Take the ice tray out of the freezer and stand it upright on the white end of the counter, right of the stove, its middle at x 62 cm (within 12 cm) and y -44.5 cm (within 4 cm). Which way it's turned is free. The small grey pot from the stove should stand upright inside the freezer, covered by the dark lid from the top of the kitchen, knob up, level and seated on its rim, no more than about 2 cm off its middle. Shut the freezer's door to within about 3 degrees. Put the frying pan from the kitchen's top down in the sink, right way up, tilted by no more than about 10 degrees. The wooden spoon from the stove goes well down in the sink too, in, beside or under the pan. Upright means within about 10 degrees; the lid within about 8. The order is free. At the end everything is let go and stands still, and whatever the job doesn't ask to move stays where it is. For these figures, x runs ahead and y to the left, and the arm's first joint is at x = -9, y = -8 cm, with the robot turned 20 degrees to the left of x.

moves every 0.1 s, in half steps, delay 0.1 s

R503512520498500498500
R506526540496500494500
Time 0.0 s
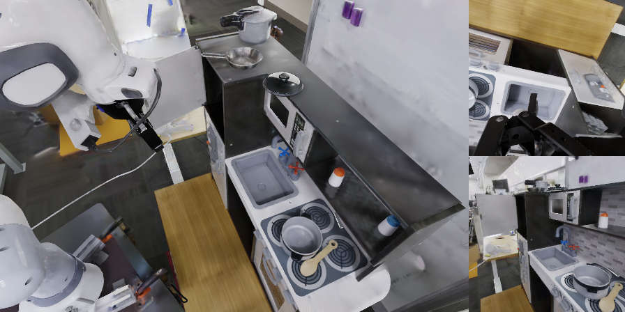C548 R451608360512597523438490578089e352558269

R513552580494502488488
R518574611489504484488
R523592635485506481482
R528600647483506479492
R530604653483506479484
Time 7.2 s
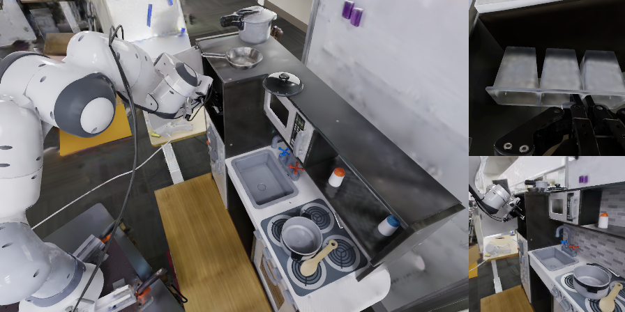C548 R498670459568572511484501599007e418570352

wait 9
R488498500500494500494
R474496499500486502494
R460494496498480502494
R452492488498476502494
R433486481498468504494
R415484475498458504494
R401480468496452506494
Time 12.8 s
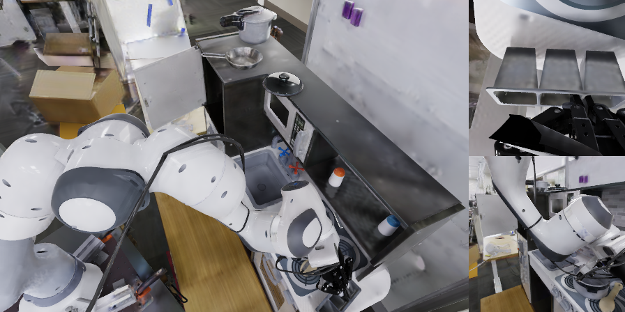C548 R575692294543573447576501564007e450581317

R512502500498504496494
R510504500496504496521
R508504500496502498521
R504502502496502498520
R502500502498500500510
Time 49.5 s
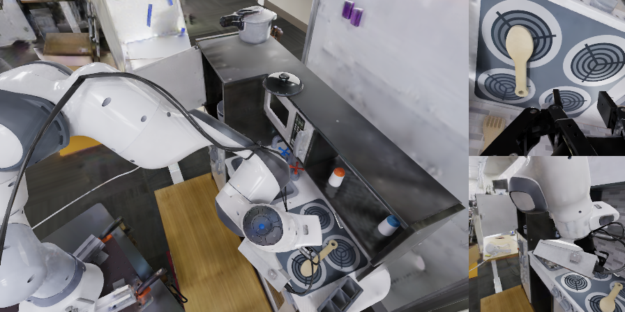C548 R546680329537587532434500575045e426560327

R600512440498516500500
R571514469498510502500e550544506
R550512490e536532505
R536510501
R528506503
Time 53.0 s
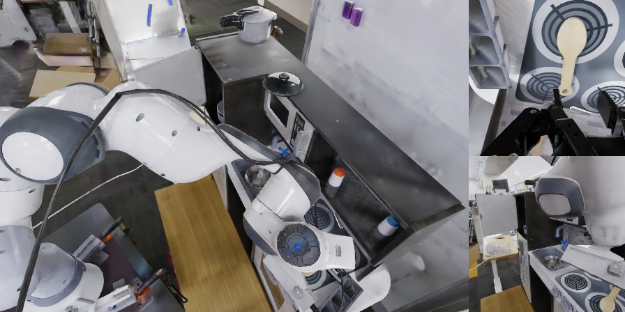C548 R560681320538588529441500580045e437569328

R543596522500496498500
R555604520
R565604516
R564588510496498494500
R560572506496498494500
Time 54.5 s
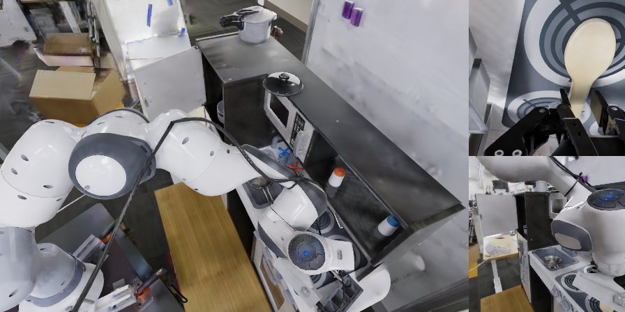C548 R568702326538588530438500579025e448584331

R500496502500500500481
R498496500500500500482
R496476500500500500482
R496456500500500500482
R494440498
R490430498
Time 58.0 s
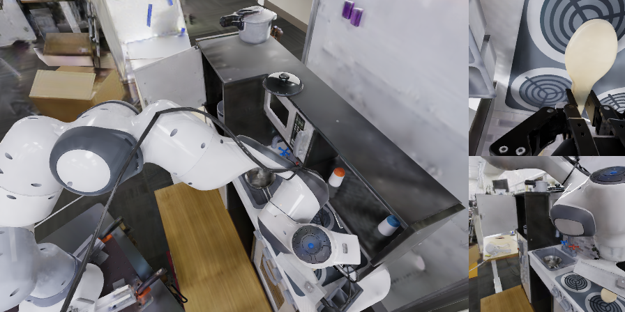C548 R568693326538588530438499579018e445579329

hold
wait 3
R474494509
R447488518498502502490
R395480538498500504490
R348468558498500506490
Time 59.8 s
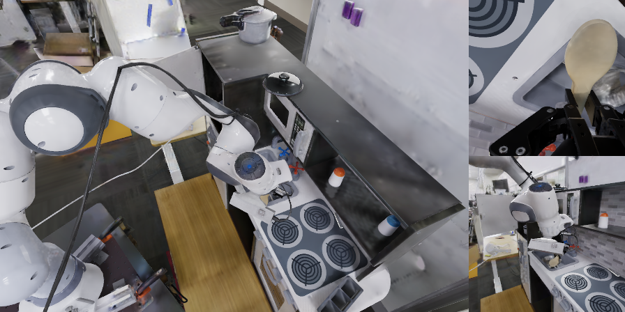C548 R530693383525588540413502550018e426567340

R473536621494464494490
R482548597494470498490
R490560566492476502490
R496568548492480504490
R501576530490486508490
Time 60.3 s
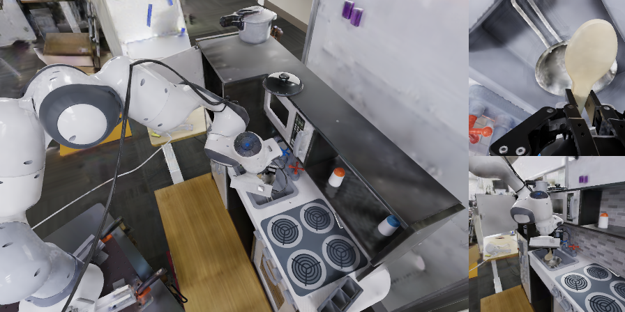C548 R525699405519589542405505532018e427573348

R503580518490492512490
R502574510487496515490
R502566506485498517490
R502544502488500512490e515538519
R502524502492500508490e506522512
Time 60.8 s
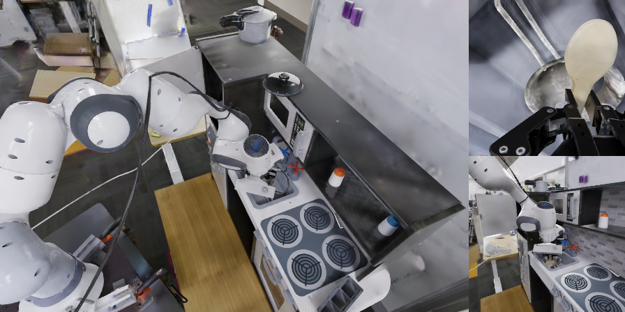C548 R525712408511592537404501528018e431582353

R498508502496500504490
R494500500
R492498498500500504517
R492498498500500504516
R492498496498498504517
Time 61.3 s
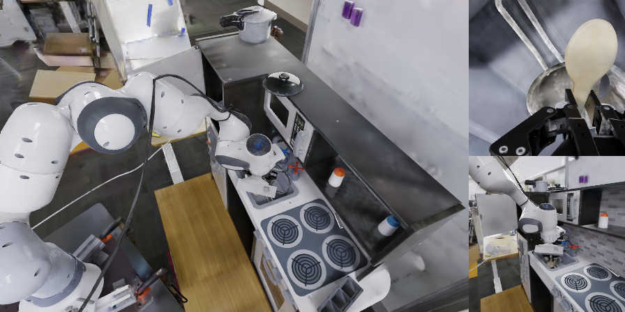C548 R526714408511593535404501528023e432585354

R494498496498498504507
R496498496
R496498498
hold
R496498502
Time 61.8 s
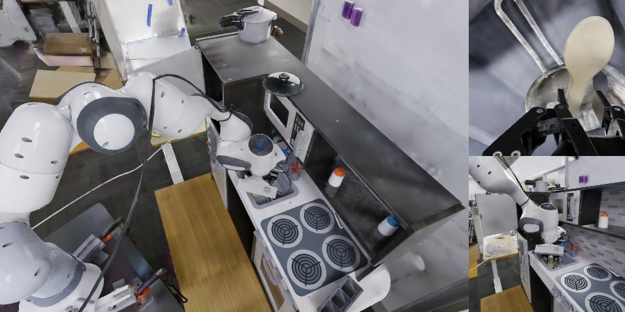C548 R526714408509593535404499527035e432585354

hold
hold
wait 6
R496476492506506494500
R493452486510510490500
R481404475518520489500
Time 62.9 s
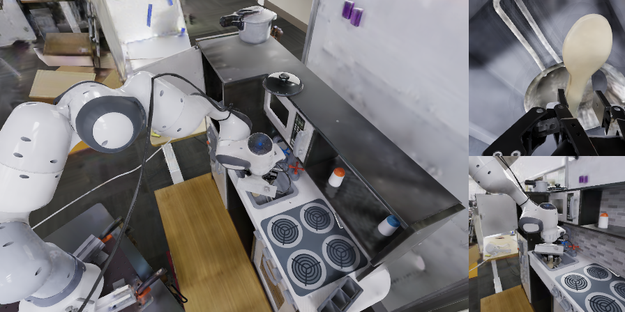C548 R526713408510593535404499528035e431583353

R463364465524526493500
R442332456526530503511
R424314449529534513511
R416308445529536519514
R408310445531536525505
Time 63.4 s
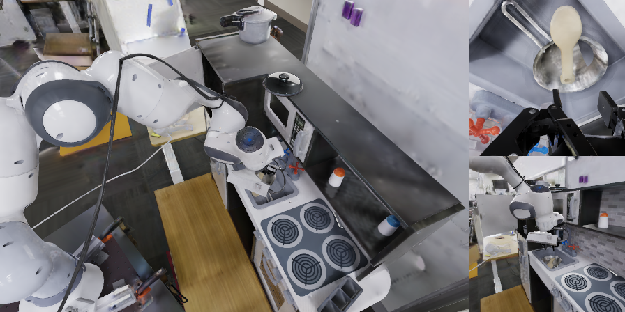C548 R523690402517588543411495545046e422567343

R410310453527534521509
R419310463525530517500
R431308481520526507507
R444308496518524501500
R460308513512520492500
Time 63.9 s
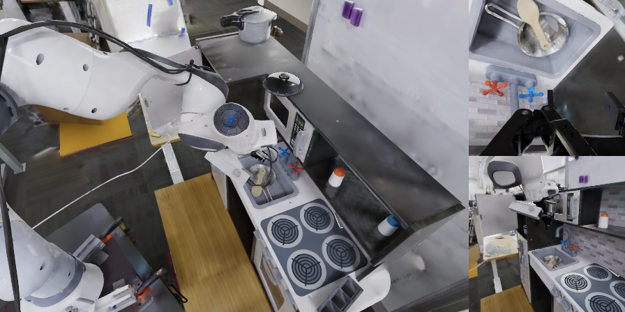C548 R513654396518583552423479560057e406549321

R479310525507518482500
R493314534505516474500
R504316544503516470500
R522322553503518468500
R544322558503520466500
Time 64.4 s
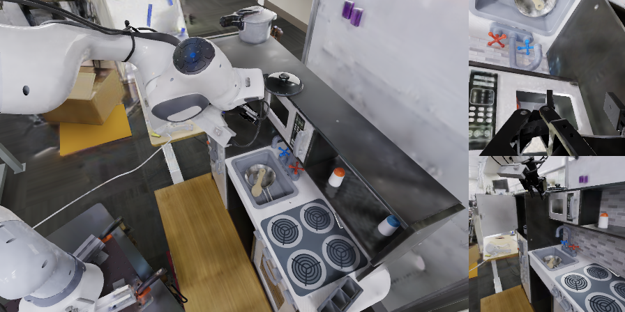C548 R510620400532579552428485567058e394544305

R575342565501522466500
R597362568501524468500
R598402564501522474500
R594436560501518480500
R572468547501512486500
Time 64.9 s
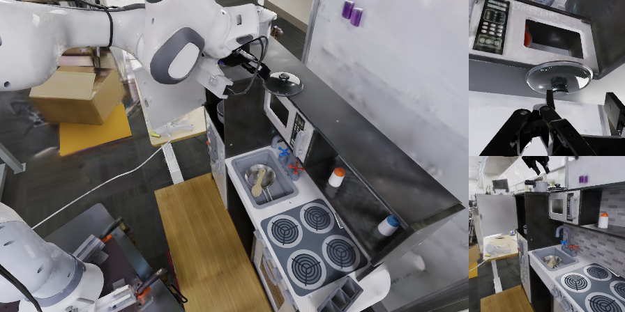C548 R519593409552571546436498576058e393544306

R551482534502506490500
R535488525502502492500
R525486519502500494500
R519484517
R517486517
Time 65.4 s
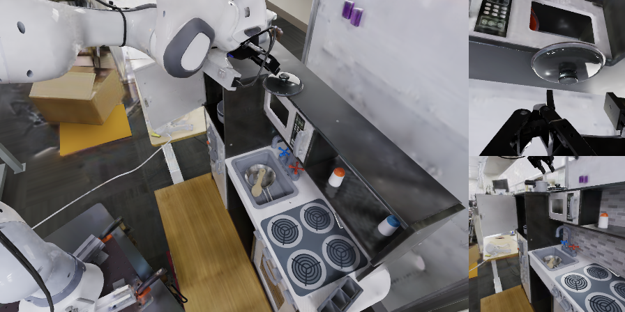C548 R524591412556570544438500579058e397545311

R515490515
R510496512
R508500506
R504500502
hold
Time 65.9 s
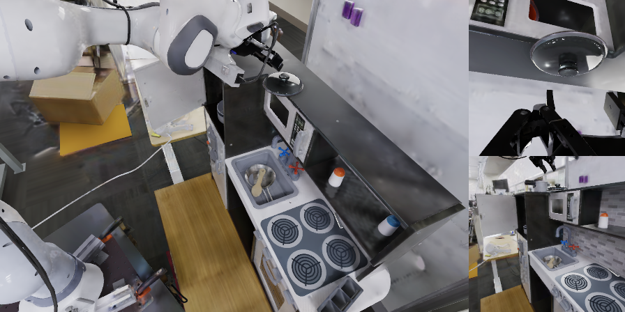C548 R527590414558568545438501579058e398546313

hold
R496498498
R496500498
R496500498
R496500498
R496500498
R496500498
R496500498
R496500498
R496500498
R496500498
R496500498
R496500498
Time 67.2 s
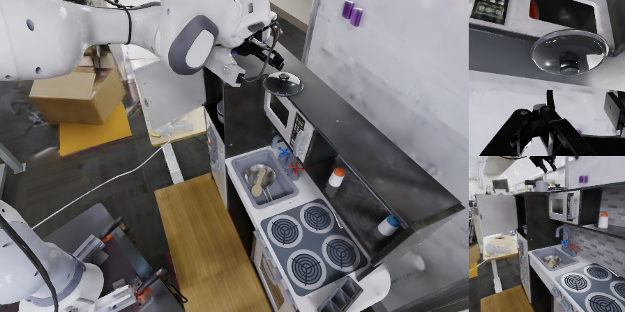C548 R527590414558568545438501579058e398546313

R496502498
R496502498
R496504498
R496504498
R506518508504502494500
R519530515510504488500
R539550531517506479500
R556568542519508473500
R564572546517508477500
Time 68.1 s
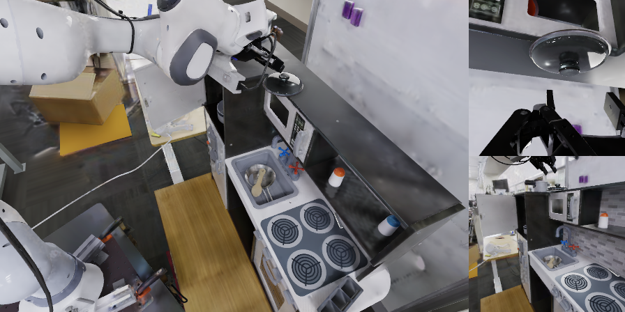C548 R528593416562562548439500579058e399546315

R566568548511506484500
R560548542508504490500
R553528536506504494500
R543506530506504496500
R533496525506502498500
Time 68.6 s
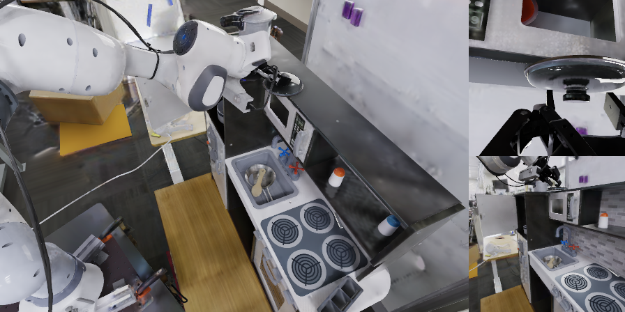C548 R536605421568555549440501580058e406550323

R525492521
R521492517
R521494515
R521496515
R519500513500500496460
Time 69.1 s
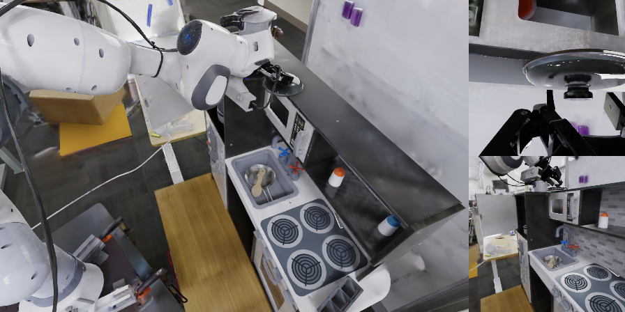C548 R538604422568554550441500581058e408551324

R514502511500500498460
R508502508500500498460
R504500502500500498460
R500498500500500498467
R498498496500500500469
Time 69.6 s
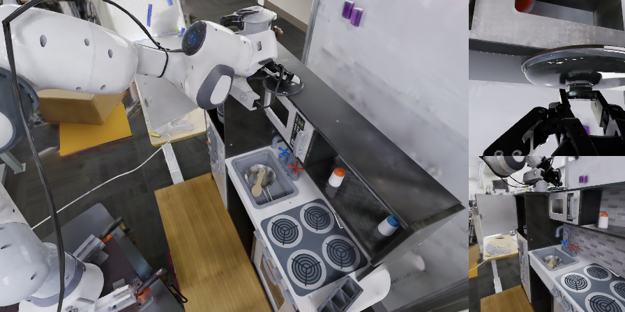C548 R540605425568553550441500581031e410552326

R498480496500500500469
R496462496500500500469
R494452494
R492450492
R488466490
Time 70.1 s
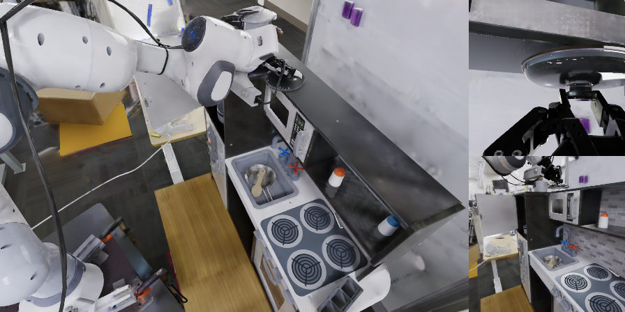C548 R541600425569551551441500581031e410552326

R488480490496500504490
R486494491496500504490
R486500493494500504490
R486502493494500504490
R486502495496500504490
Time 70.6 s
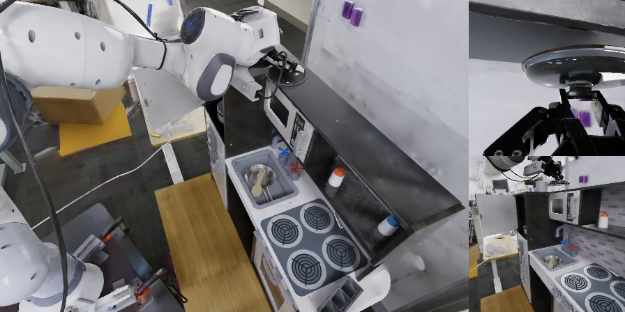C548 R541597425570551550441500581031e409551325

R488498494
R490498494
R492500494
R494504496
R496506496
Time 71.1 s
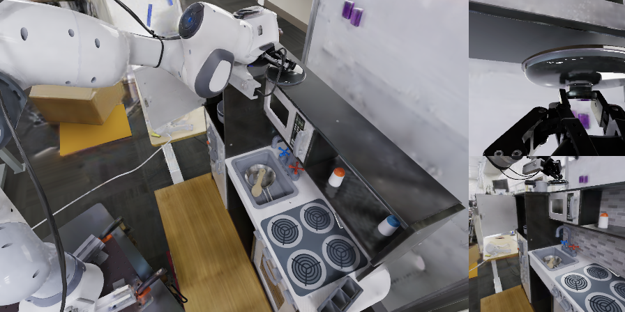C548 R540596424569553550441501581031e408551325

R496506498
R498504498
hold
hold
hold
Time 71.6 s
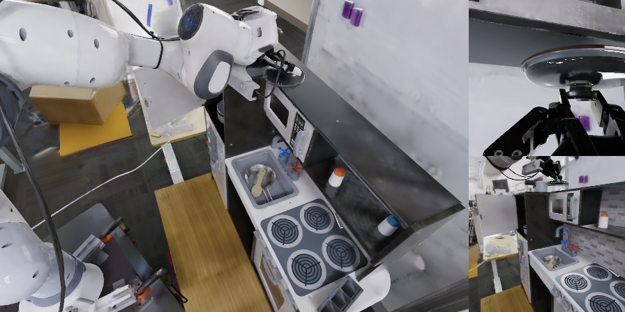C548 R539597424568553550441500581031e407550324

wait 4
R480494493498500502490
R457490484494500506490
R411482463489500514490
R372476445485502521490
R341468428481502527490
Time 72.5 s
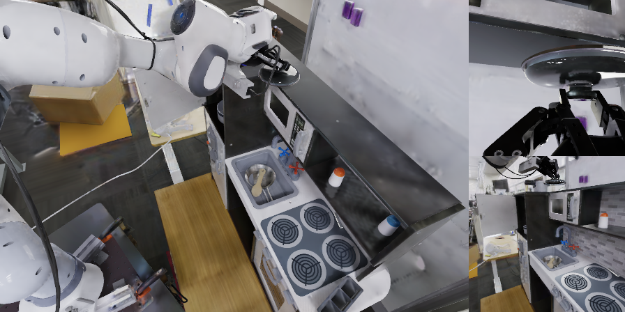C548 R534595422567556548441501581031e403549320

R323466417481502529490
R315480417479500531490
R311498423479498531490
R328548454483490529490
R349592484487486529490
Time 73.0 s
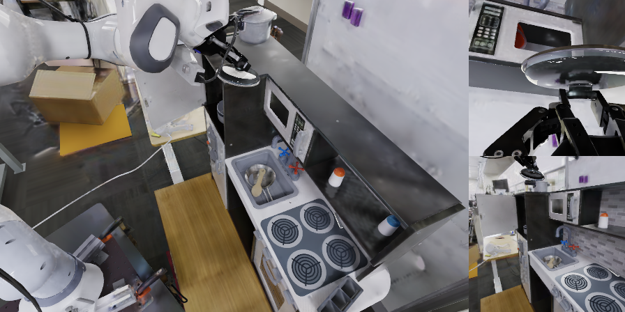C548 R503590411556572540441501581031e388544300

R378634513493480526490
R399658534495478526490
R414662549497476522490
R424660559499474520490
R435652577503474516490
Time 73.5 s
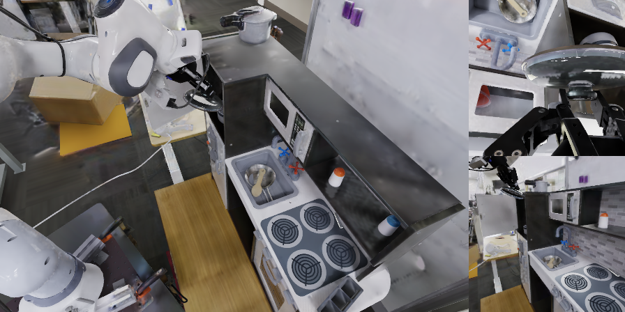C548 R480615413539582542433494574031e384544295

R441644592504474510490
R450628616506476502490
R457616636506476494490
R480596649509484486490
R502580656511490478490
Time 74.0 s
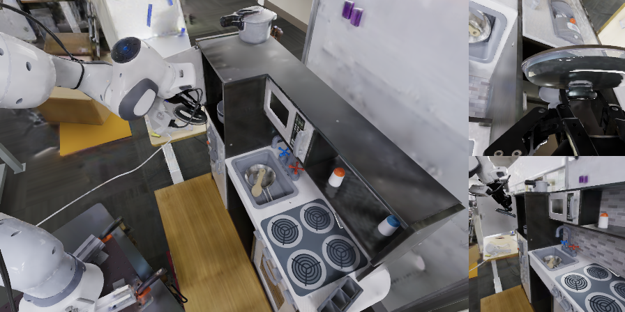C548 R466640430528582550423488562031e391545310

R544564648513500471490
R573558639517510469490
R599552624517520469490
R612548614517524467490
R614540606517526465490
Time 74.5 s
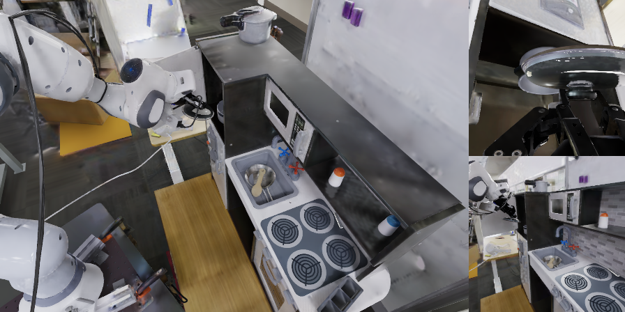C548 R471652450540572556423493564031e394552335

R614536602519526465490
R610532600517524467490
R608530598515520471490
R599526590511514478490
R591524585509510482490
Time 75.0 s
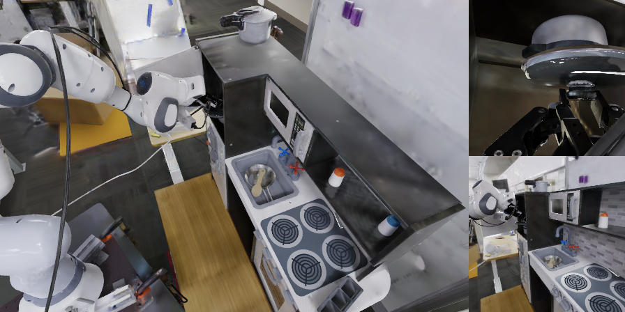C548 R487658463559559555433498574031e390568360

R577522571506506488490
R566522560506504490490
R550526546504504494490
R535530537
R523526529
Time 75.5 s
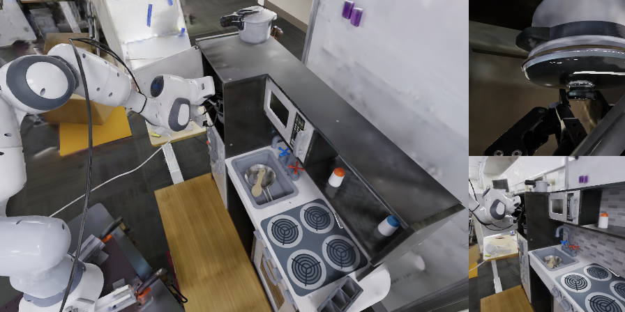C548 R497662471564554554435501576031e391579369

R517520523
R513512520
R513508518
R513506516
R513506516
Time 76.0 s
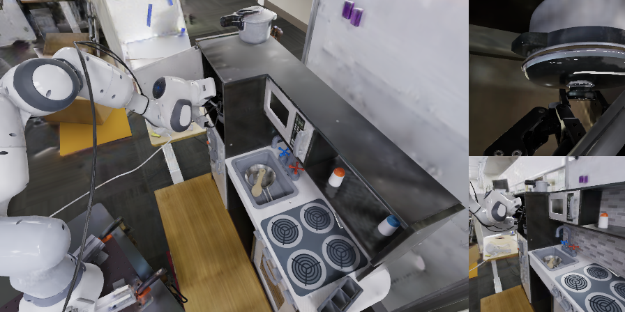C548 R498664473565554554436501577031e392582371

R511508514
R508506510
R504504506
hold
R498502498498498500521
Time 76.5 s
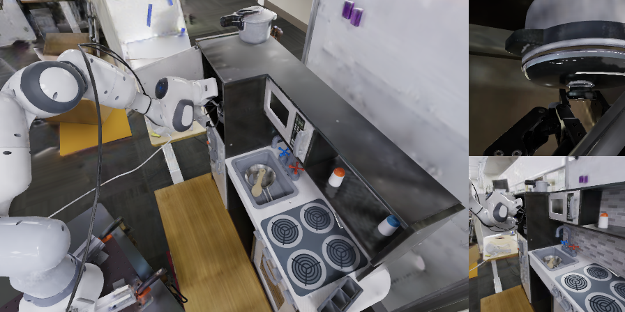C548 R500664475565553555436499577031e393584372

R496502496498498500521
R496502496498500500521
R496498496498500500513
R498498496
R496498496
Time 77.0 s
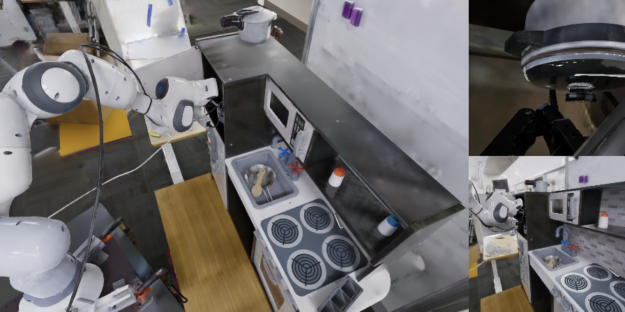C548 R500665475565553555436500577052e393584372

R496498496
R496498496
R496498496
R498498496
R498498494
R500498494
R500498494
R500498494
R498500496
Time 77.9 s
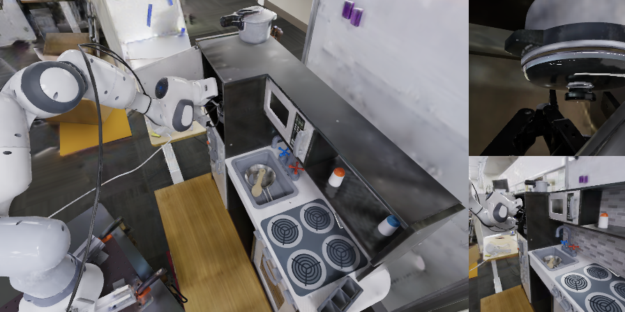C548 R500665475565553554436501577052e393584372

hold
hold
hold
hold
hold
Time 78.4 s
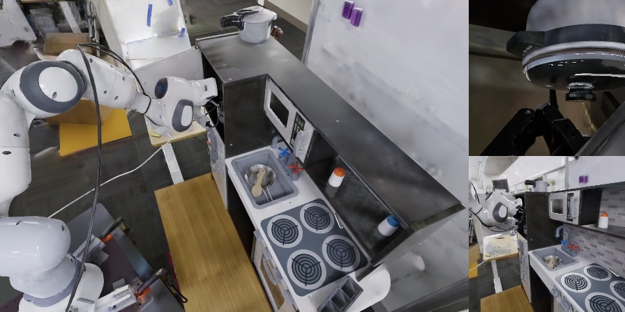C548 R499665474565553554436501577052e392583372

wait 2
R484494489
R467488479
R439476466496498506500
R416464457492496508500
R398448450489492516500
R390434442485490523500
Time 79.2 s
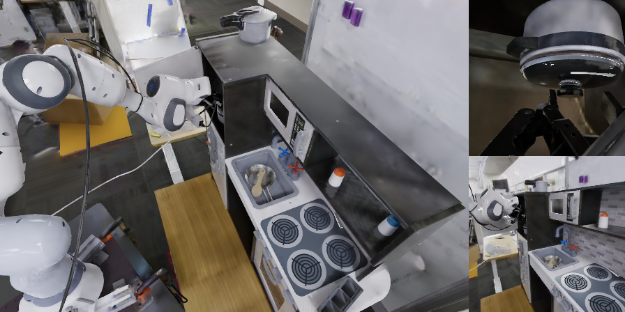C548 R492662471564556553435501576052e388578368

R392410438483484529489
R397390434481478533489
R407364433481472537480
R415346435482468541488
R412338445483472537480
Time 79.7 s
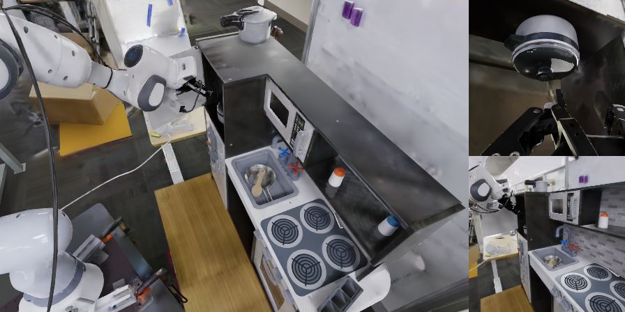C548 R474645463547572551428498569034e383558348

R406336458483474533490
R391348480485486525483
R382358504485498517492
R379372529484510507489
R378384545482518497495
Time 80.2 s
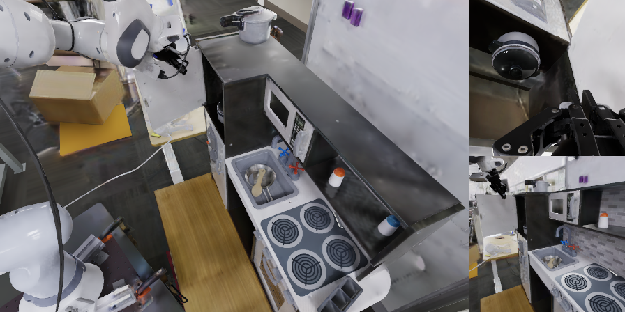C548 R453619456523585547419490558010e391546321

R384410562484522491492
R393430576485524487500
R417478589489522486500
R440518598491520484500
R475558579495518484500
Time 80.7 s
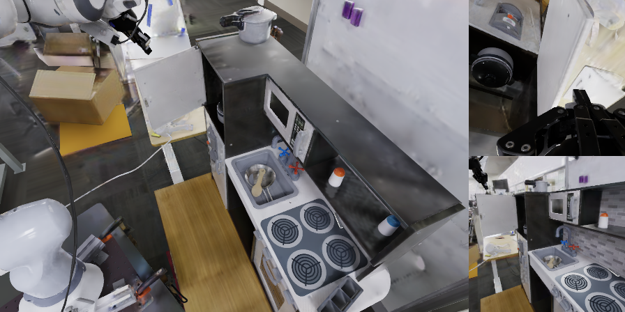C548 R426607464523590536422495562001e387546322

R502580558499516486500e463526575
R537576517504514488499e493510530
R563562484508510490499
R588534451512508490499
R593512430514508491499
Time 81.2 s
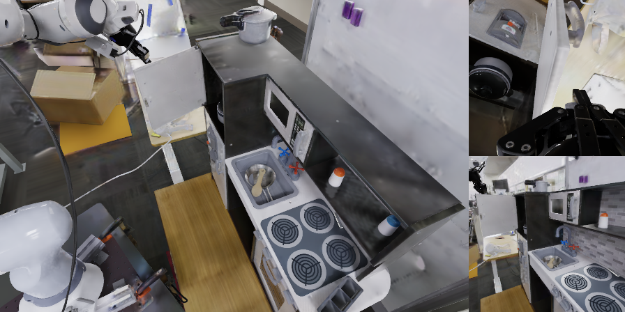C548 R425622467530590531425502566001e382549330

R595496420516506491499
R599492420518504493499
R605492430518504493499
R610492440518504493499
R616492456518504491499
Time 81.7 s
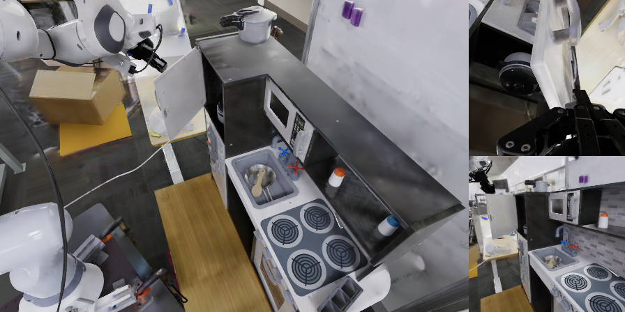C548 R443623453534587535426502567001e390546318

R623494469516502489499
R630490485516500487499
R634488497513500485499
R633488511513502485499
R631488523511502486499
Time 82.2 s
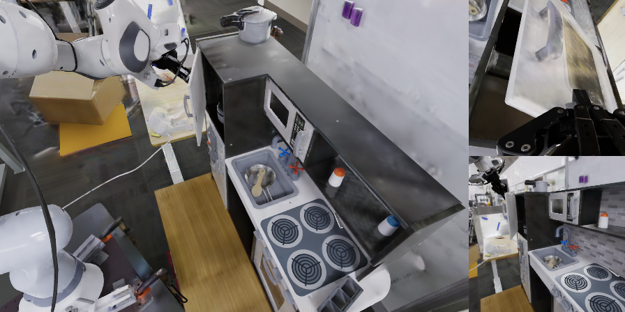C548 R463623445536584541426499567001e395545314

R615490532509504484499
R602486538507504482499
R577484537505504484499
R557482534503504486499
R543480528503504486499
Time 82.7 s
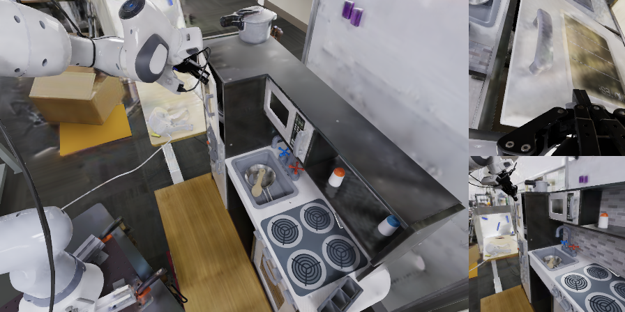C548 R476625446537582544425497567001e393546320

R537478525504504488499
R533478523504504488499
R533478521504504490499
R529484519504504490499
R521492513502504494499
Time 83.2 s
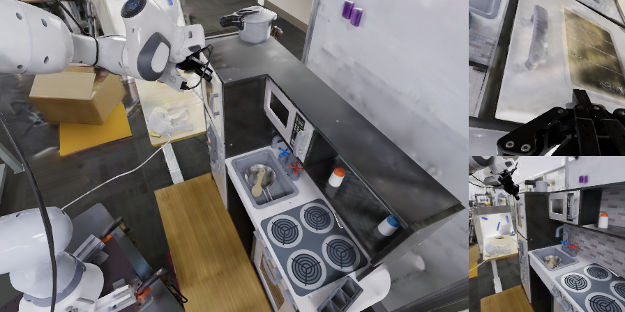C548 R479623448540580545426499567001e392547323

R510498508
R508498504
R508496500
R510494498
R493488484
